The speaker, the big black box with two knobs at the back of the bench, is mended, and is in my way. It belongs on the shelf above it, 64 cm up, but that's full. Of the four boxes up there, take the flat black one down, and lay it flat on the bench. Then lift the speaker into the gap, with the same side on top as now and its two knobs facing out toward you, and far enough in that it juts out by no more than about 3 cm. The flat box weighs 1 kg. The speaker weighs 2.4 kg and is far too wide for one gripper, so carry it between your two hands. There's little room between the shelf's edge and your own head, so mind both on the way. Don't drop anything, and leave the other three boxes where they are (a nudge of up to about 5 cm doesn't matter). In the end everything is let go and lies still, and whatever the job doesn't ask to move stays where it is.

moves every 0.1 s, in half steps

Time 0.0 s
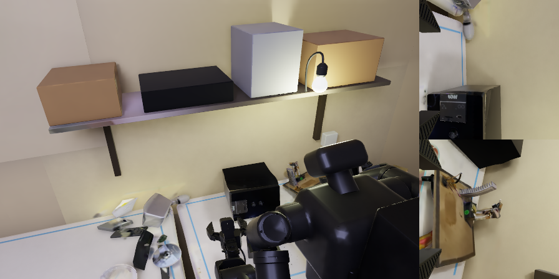C529 R634724544456559568585501553108e665716426 L505727479486527595599497515108e529701333

R501496488502494499500 L501494504500504502500
R501492478507488497500 L503488507499506504500
R507486463512480494500 L501476513498510508500e436492502
R508484448514474491500 L505470515498514510500e421490502
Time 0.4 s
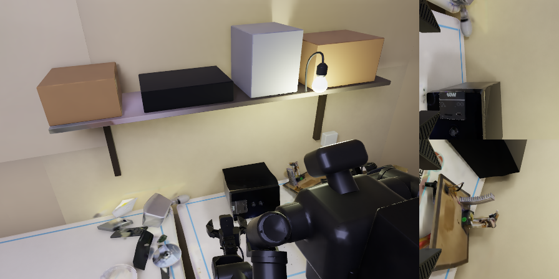C529 R633721538449555566577495563108e669715419 L506725481491528596600500510108e523701333

R514484442517472490500 L504464517499516514500
R513484435516470491500e554468418 L504462519499518514500
R515486436516472491500e552464420 L503460521499518514500
R519486437519472490500 L501460521501516515500
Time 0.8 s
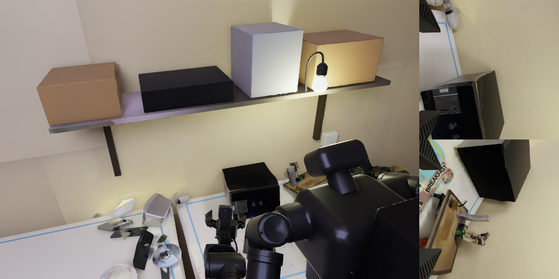C529 R634715526437549561560481577108e678710404 L507718484500529596599510497108e511700336

R513486435518470492500 L504460519501518513500
R516488438518472494500 L502460519499518512500
R516484440520472494500e530462450 L499456520501518515500
R514482442519472496500e534460459 L499454520501518515500
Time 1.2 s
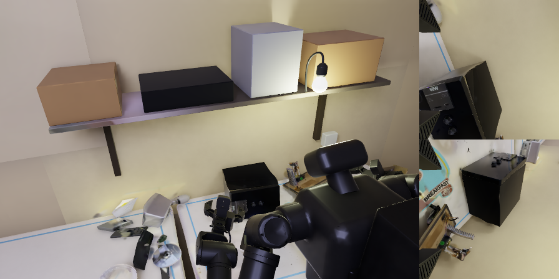C529 R635710513426542552541466585108e682704393 L508711488510530595597518484108e501700341

R506460440514472503500 L498434516502520509500
R496434439510472511500 L499412512505520503500
R486410456504480517500 L495396505507516497500
R477400468495486521500e530482511 L495390497506514491500e461496534
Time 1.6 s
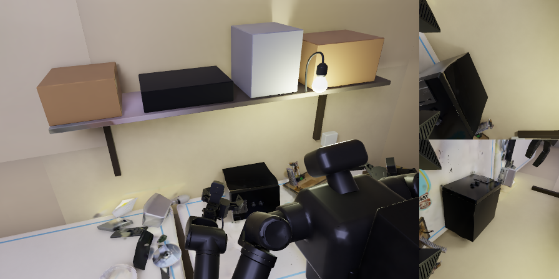C529 R632695502413530540529466589108e686701391 L509694489524528593594516470108e492700348

R469392476489488522500e537482525 L492386492507510489500e463496537
R468396480483490521500 L488390489505508489500
R463392483486492517500 L488390489505506489500
R460392485488494516500 L484390488504506491500
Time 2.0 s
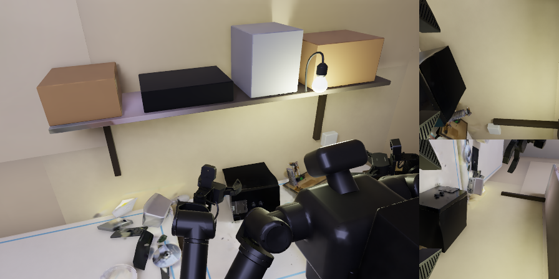C529 R624673497407520530527483595108e693698400 L509672486534524591593506463108e485698357

R452394485491494512500 L478392487504504493500
R448398484494496509500 L475392486506502493500
R441402482499496504500 L475396484505502497500
R436404483500498500500 L475402482504502499500
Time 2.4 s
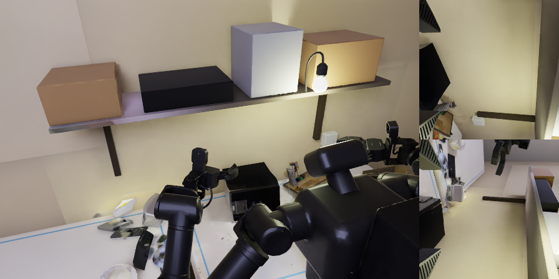C529 R613652494405515527526492596108e700694417 L506652482539521590591502460108e474691365

R430408482 L474404482
R428412481508500494500 L472408481504500501500
R426416483506500493500e549388598 L472410479505498503500
R423418480506500493500e546366585 L474412480505498503500
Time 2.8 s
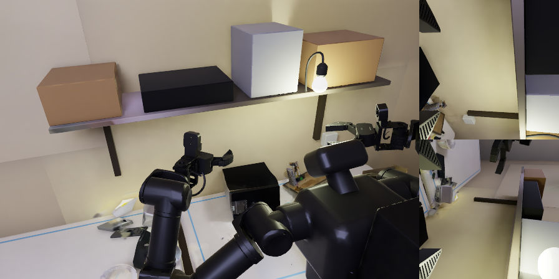C529 R597634490405516528527489596108e710675438 L502634478539519590591504459108e466679368

R420422481503500495500 L472414481
R418428483501502494500 L467416482504498499500
R415434486499506496500 L462422485503496497500
R411436487496506499500 L458426488501494494500e485442492
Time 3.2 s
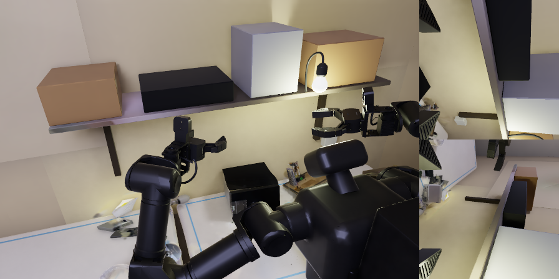C529 R580617487406517531530489595108e713643449 L495618474539517591592503460108e461667368

R406442490493508503500 L450430495502492492500
R403446494491512504500 L445438497500492490500
R415464493491510504500 L449452498498492489500
R430474494493508504500 L454460502500492492500
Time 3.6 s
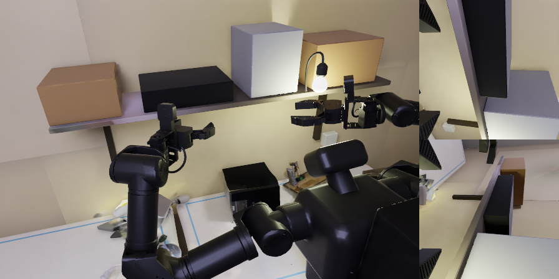C529 R562606485408514537537497593108e705615453 L485606474534515593594497466108e459658368

R435474497493508504500 L458466503500494492500
R455482498495504503500 L473478502499496494500
R455480498495504503500 L473478500499496494500
R445472499492508506500 L463472500500496492500
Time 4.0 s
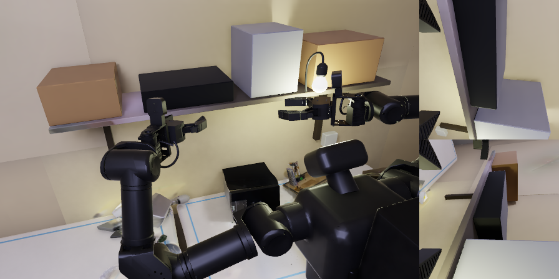C529 R551601485410513541542503591108e696602454 L478601474532513594595492469108e459654368

R433470495492508506500 L457466500500494490500
R456482496495506503500 L469478501499496494500
R456480496497506505500 L471478499499496494500
R443470497494508509500 L461472501500494492500
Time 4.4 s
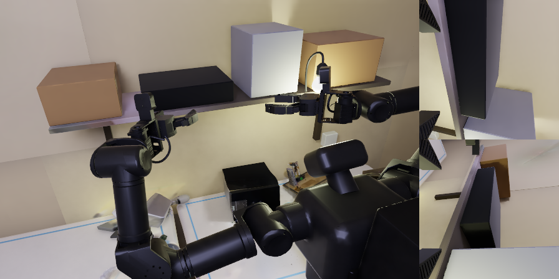C529 R541596485412510546547509588108e685591455 L471596474530511595595487472108e459650369

R433470495492506506500 L455466500500494490500
R454480495495504503500 L469478501499496494500
R455478498495506505500 L469476501499496494500
R443468499494508509500 L461470499500494492500
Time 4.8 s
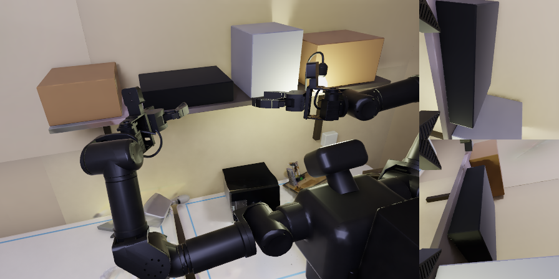C529 R530590485414509550550515585108e672584455 L464590474527510596595481475108e458645369

R435468495494506509500 L455468500500494492500
R456480496495504505500 L467478499499496494500
R464482498497504505500 L473480500499496494500
R465480500497504505500 L475480500501496494500
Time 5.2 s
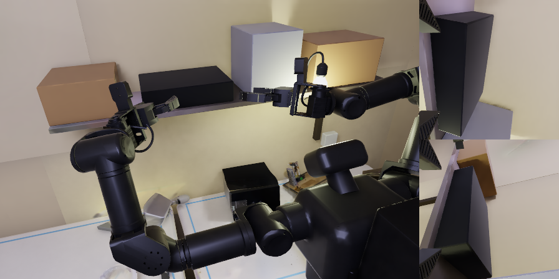C529 R521585484415506553553520583108e661580455 L457585474524509597595477478108e459640370

R466486498497504503500 L478482499
R473484500497504503500 L480486499501498496500
R478490497497502503500e473506518 L485488501
R484490498e478510524 L489492502499498498500
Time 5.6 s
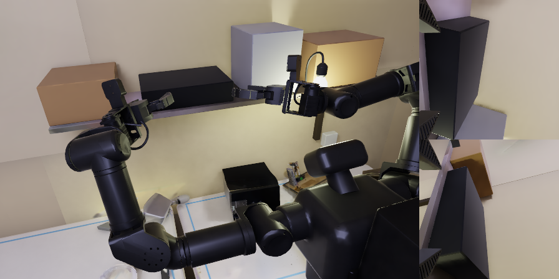C529 R516583484416505555554523581108e655579456 L453582474523508597595474480108e459638371

R484494498495500503500 L490494500
R486494499 L492494500500500498500
R486494499500502502500 L490492500
R485494501 L489492502500498498500
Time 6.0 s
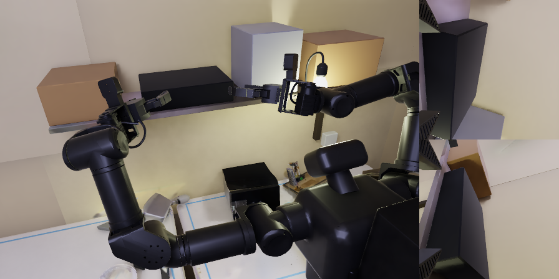C529 R514581484417505555555525580108e652579457 L451581474522507597594473480108e459636371

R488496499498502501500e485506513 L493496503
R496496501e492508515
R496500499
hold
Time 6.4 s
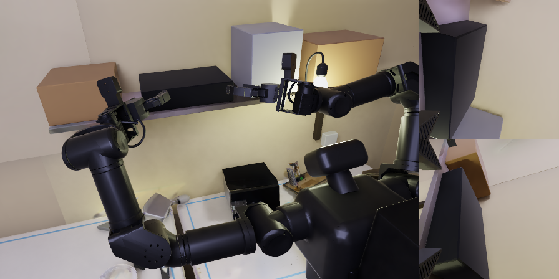C529 R513581484417505556555526579108e650580459 L451581474522507597594473481108e459636371

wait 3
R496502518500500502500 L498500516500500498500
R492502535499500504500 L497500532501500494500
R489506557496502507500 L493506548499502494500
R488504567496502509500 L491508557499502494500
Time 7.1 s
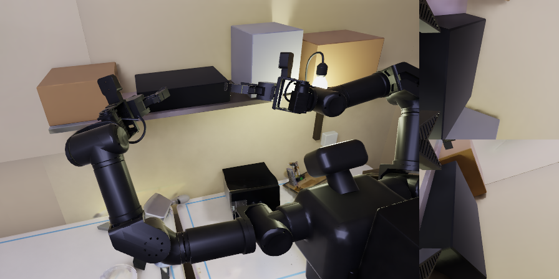C529 R511580491417502556554529579108e649582462 L450580481523505597593470480108e459634373

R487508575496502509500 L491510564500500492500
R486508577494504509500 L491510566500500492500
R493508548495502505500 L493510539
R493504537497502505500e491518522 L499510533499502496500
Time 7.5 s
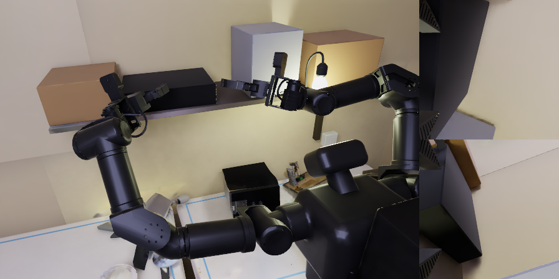C529 R508581503418499557553534578108e646585467 L448581492523503597592466479108e459632376

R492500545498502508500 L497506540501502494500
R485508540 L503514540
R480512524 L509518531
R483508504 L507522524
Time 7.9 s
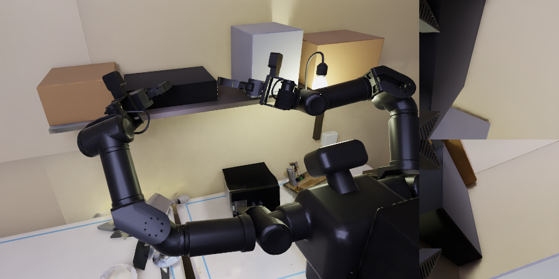C529 R505582508418497557552536577108e643588470 L451579496526500597590464476108e459631377

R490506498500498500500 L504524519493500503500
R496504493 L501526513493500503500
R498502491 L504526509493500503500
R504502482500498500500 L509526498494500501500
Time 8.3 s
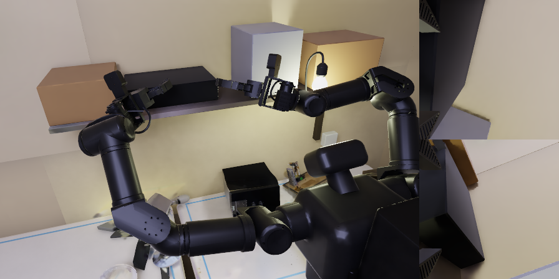C529 R504583507417497556552536578108e642588470 L451580496526500597590465476108e459631377

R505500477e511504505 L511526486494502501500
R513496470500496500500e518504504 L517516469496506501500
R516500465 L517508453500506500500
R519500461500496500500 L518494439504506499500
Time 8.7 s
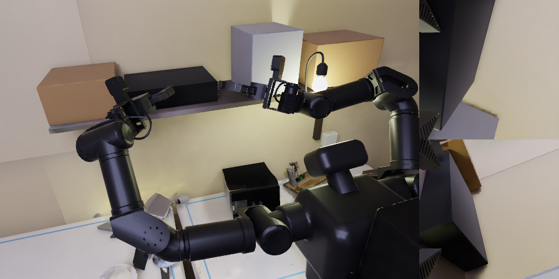C529 R507583501416498554550535579108e645588470 L455583489529503596590464474108e459635375

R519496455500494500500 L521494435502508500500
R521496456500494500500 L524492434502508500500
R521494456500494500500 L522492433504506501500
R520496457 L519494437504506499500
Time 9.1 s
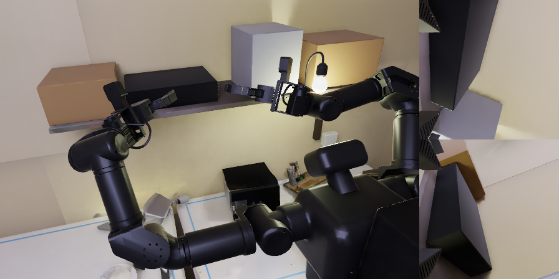C529 R510583492414498551547536581108e649587469 L459583477534502594588464469108e458639371

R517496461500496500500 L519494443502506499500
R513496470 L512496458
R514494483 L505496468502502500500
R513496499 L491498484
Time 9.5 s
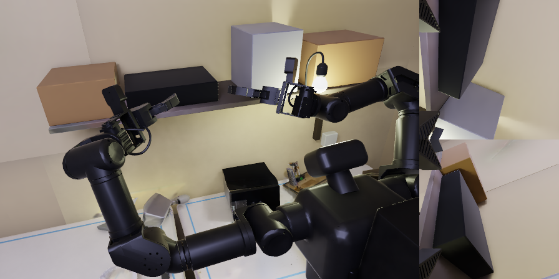C529 R513583487413499550546535581108e652587468 L461583469536502593587464467108e458641370

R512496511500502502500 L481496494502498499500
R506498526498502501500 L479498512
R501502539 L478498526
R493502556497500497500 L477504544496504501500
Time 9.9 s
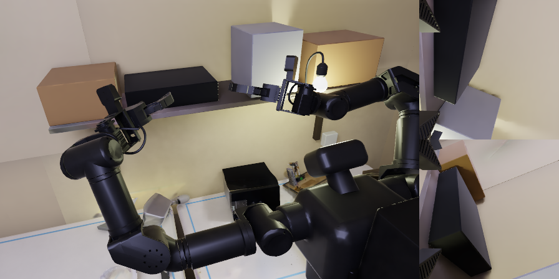C529 R513582492413499550546536581108e653588469 L457582472536501593587464467108e458640371

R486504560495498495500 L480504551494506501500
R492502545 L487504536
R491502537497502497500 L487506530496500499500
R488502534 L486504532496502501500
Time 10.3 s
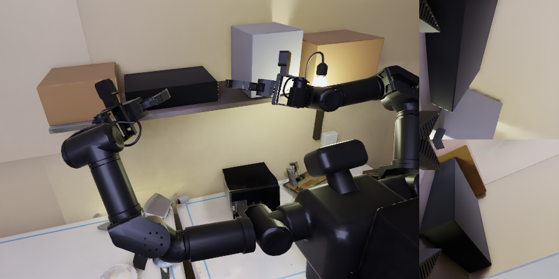C529 R510582500413502549546537581108e652589471 L454582480539504592586463465108e459633374

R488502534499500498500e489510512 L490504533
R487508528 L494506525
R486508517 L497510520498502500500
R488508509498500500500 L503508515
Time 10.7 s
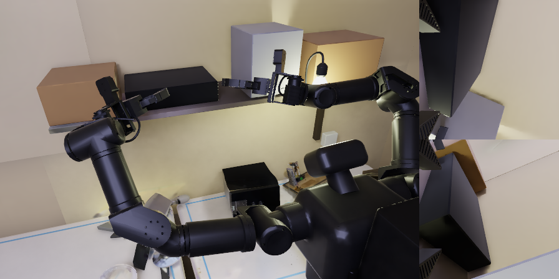C529 R508583505413503549547537581108e649590472 L453583485540505592586463465108e459630376

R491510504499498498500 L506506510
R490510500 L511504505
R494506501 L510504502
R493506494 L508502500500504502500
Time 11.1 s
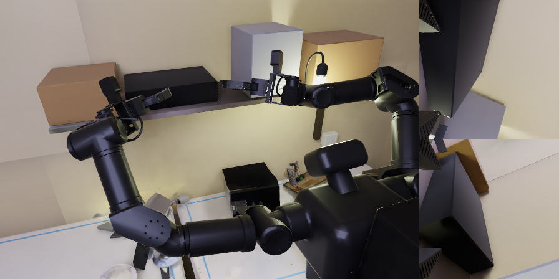C529 R506584505412504548546536581108e648591473 L455584486540506591586463464108e459630376

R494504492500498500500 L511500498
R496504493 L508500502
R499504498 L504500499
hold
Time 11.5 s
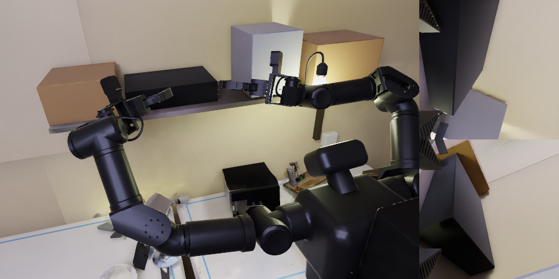C529 R505585504412504547546536581108e648590473 L456584486541506591586464464108e459630376

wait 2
R497502497502498499500 L496500499501496502500
R495502497505498497500 L492502500503490507500
R490502498509498496500 L484500500506484510500
R487500495512496494500 L480500499506482512500
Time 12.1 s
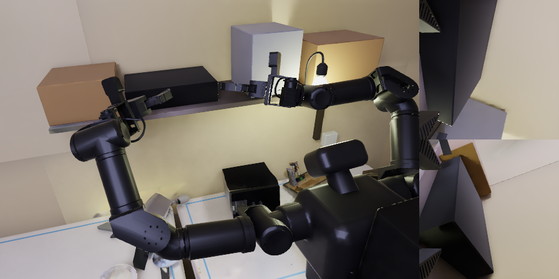C529 R504585503411504545544532584108e647590472 L453585487532507594591469471108e459633375

R485500494512496493500 L476500498505480514500
R484498496514496495500 L473498500507478516500
R483500494514496495500 L471500499507478516500
R482504496514496493500 L469502501505478515500
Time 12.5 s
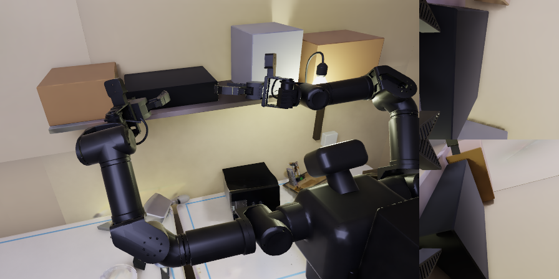C529 R500586501410504542542521588108e645589471 L446586488515506599597480486108e458638373

R482498496514496495500 L471500499503480515500
R486498499511498496500 L476500498503482513500
R488500497509498496500 L480498499504486511500
R490500498507498497500 L482500498502490509500
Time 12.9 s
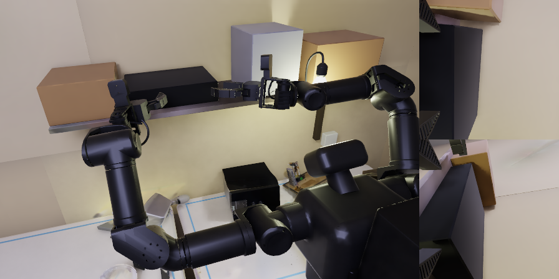C529 R497586500409504540541514590108e642588470 L441586488503506600599489498108e458640372

R492498498504498499500 L486500499501490506500
R492500498505500497500 L486500499501492504500
R492500500505500497500 L488498499501492504500
R492498500504498499500e494506507 L484500498501492506500
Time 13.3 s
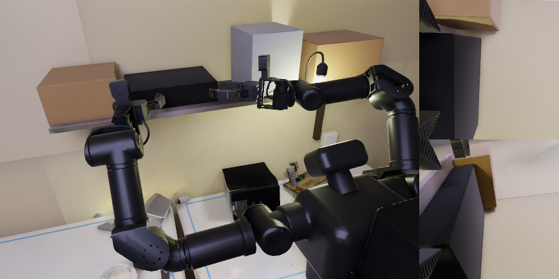C529 R495586499408504539540510591108e641588470 L438587488496506600600493505108e458641371

R496498501504500499500e496508509 L488498497501494506500
L495498497
hold
hold
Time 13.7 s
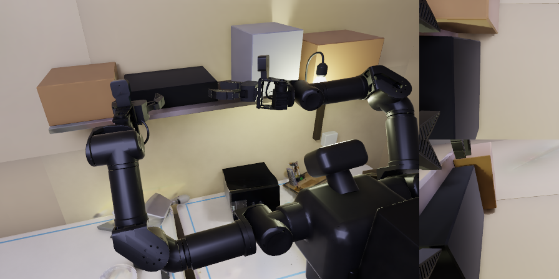C529 R495586499408504540540509591108e641589471 L437587488494506600600495507108e458641371

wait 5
R501504506 L497504514500496500500
R501506515 L492508527500494500500
R503506521 L494518534498496501500
R505506524 L496516534498496501500
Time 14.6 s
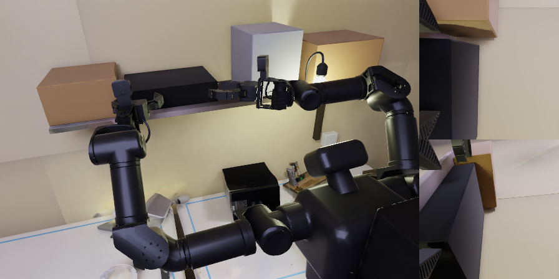C529 R495587501408503539540509591108e641589472 L435587492489505599599495511108e458641372

R505506522 L497514532498496501500
R502506519 L497512530498496501500
R500504516 L498510524
R499504514 L499508522
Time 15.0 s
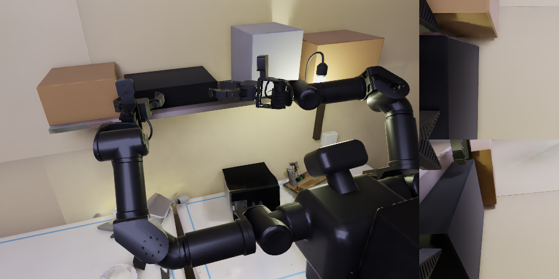C529 R495587504408503540540509591108e641590472 L434588497487504599599496513108e458640373

R495506511e495512511 L497508520
R495506511e495512511 L496508518498502500500
R495504505 L499508514498504500500
R494500501 L504508511499506498500
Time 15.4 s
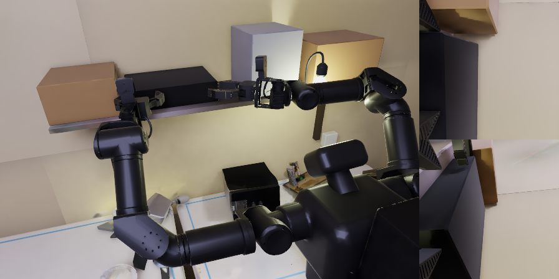C529 R494588506408504540540509591108e640592474 L434588499489504599599496511108e458638374

R492500498 L506508510499506498500
R494500501 L508508510499506498500
R494502501 L512508511498508500500
R494500501 L514510511496508499500
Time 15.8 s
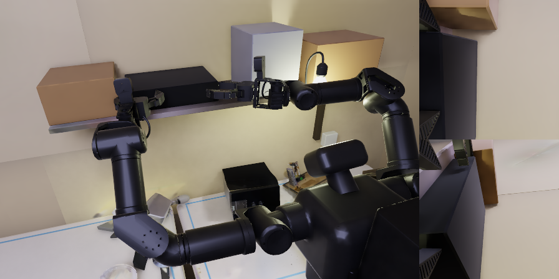C529 R493588506408504540540509591108e638592474 L435588500493504600600495507108e458638374

R495502497 L516510510496508499500
R493502494500498500500 L520508511498508500500
R492504492 L522508511498506500500
R491504488500496498500 L526508510496506501500
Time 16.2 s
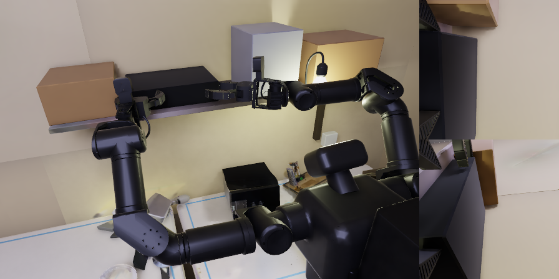C529 R492588506408504540540509591108e638592474 L436588500495504600600495505108e458637375

R495504485e500510508 L531508507496508501500
R500504482e504510509 L534508504496508501500
R510502476498498501500 L543506492498510500500
R516502469 L550504479499512496500
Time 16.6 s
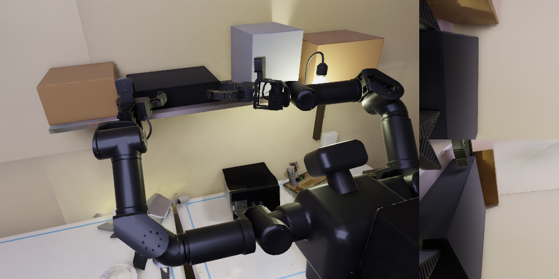C529 R494589505409504541541509591108e639593475 L438588499496505600600494504108e458638374

R519500461497498503500 L555500468499516494500
R523496456495500505500 L560498461499518494500
R525496453495500503500 L561496457499518494500
R526494451497498503500 L561494457501518494500
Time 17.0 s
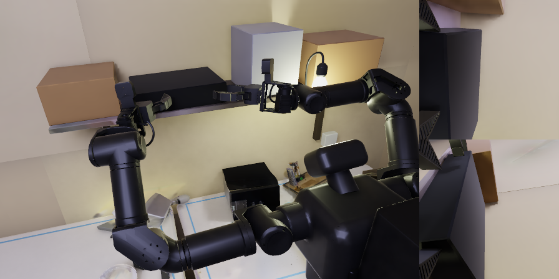C529 R500589500410503543543514589108e644593475 L445589490504505600599489496108e458643371

R526492451497500505500 L560492454502518492500
R525492453497500505500 L558490454502518492500
R526492451497498503500 L558490454501518494500
R527492453497500503500 L558492452501518494500
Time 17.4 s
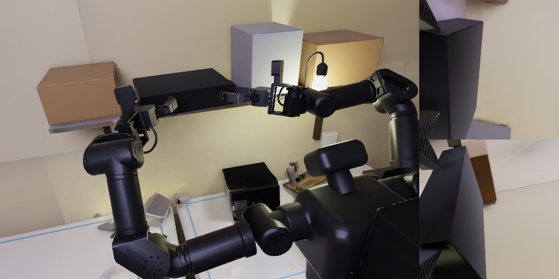C529 R506588494411503546546518587108e648592475 L453588481514503599598483487108e458647369

R514492464 L542492471501512496500
R512492468499498504500 L536492476501512496500
R516492469 L544492471501514496500
R514492464499498504500 L540492468501512496500
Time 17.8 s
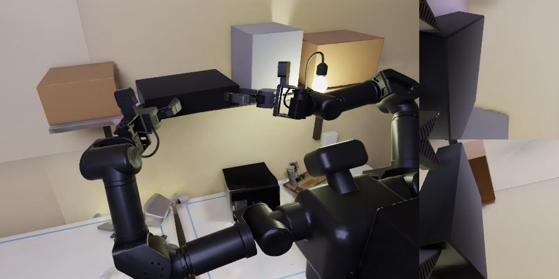C529 R510588491412502548547521585108e651592474 L457587475519503598596480482108e458648369

R506492473 L531494481500508498500
R506492475 L528494484500508498500
R507492477500498502500 L531496483500510498500
R508492475 L531496483500510498500
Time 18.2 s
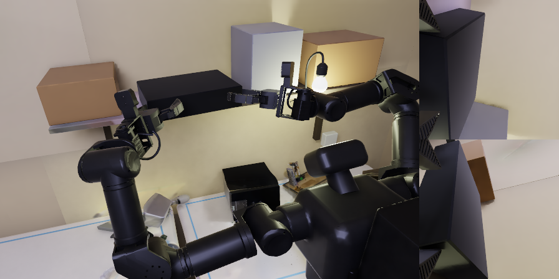C529 R512588489413502549548522585108e652592474 L460587472521502598595478480108e459649368

R505492477 L528496486500510498500
R505492477501498502500 L526496486500508498500
R505492479 L528496486500508498500
R503494476501496502500 L526496486500508498500
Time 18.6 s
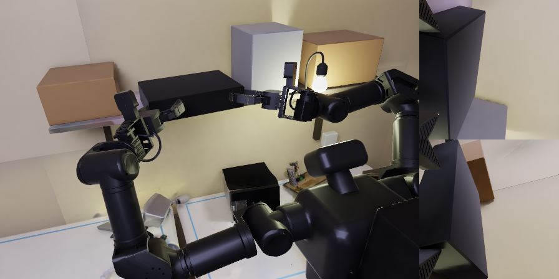C529 R514587487413501550549523584108e653592473 L462587470523502597595477478108e459650368

R503494480 L525496489500508500500
R500494484 L522496493500508500500
R497494485 L519496496500506500500
R497494485 L519498496
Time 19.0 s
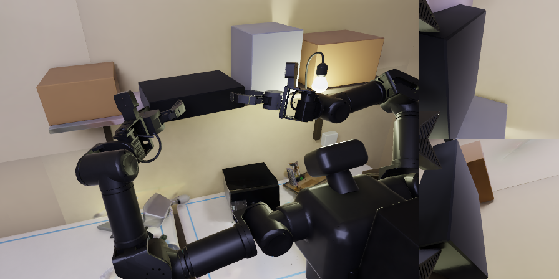C529 R514587487413501549548523584108e653592473 L462587469524502597594476477108e459650368

R497494485 L519498496500506502500
R497494487 L519498498500506502500
R497494487 L519498498
R497494487 L519496498
